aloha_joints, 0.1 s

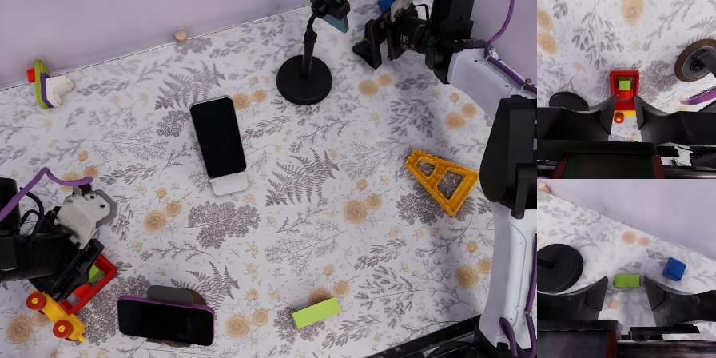R joints -15 146 110 1 -37 -22, 637 -379 31, 80 42 -44, 47 -88 0, 76. L joints -6 101 75 -53 16 51, 339 254 80, 15 -29 -94, -85 -52 2, 36. Camera 150 -6 772, 32 -10 -94, -31 -95 0
[-0.100, 1.766, 1.310, -0.931, 0.278, 0.892, 0.41, -0.266, 2.541, 1.926, 0.018, -0.651, -0.392, 0.86]

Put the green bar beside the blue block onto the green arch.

[-0.100, 1.766, 1.310, -0.931, 0.278, 0.892, 0.41, -0.264, 2.556, 1.908, 0.067, -0.638, -0.380, 0.86]
